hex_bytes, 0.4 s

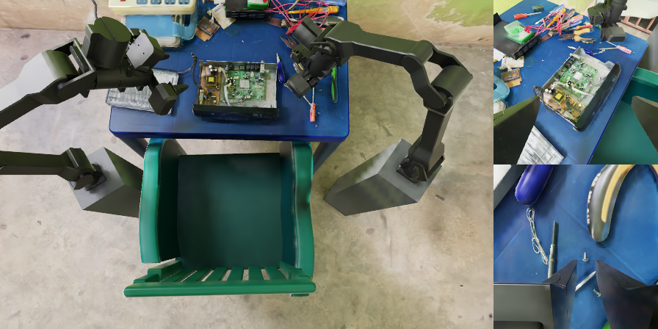R 190 866 463, -8 99 10, 76 0 65, 17. L -170 629 358, 63 67 40, 53 1 -85, 86. Camera 897, -1 98 22, 100 1 0

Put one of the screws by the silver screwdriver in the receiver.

7FF7FE863800800800CB9800800800800800800000
